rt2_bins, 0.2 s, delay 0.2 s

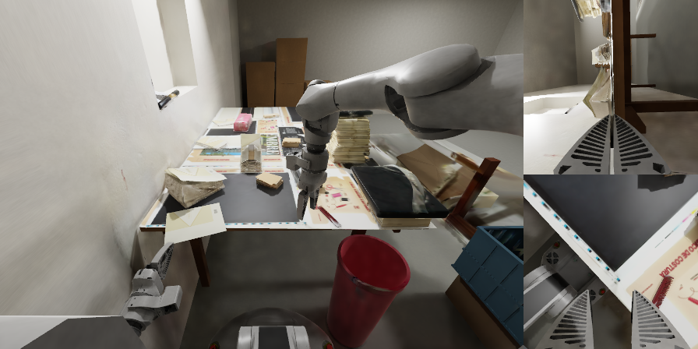R 345 -129 77, 0 1 -100, 73 -69 -1, 69. L 253 344 5, 100 -1 0, 0 0 -100, 1. Base. Camera -235 26 576, 86 1 -51, 0 -100 -1

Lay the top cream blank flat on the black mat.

0 128 128 128 128 128 128 111 130 128 127 128 128 128 255 128 128 128
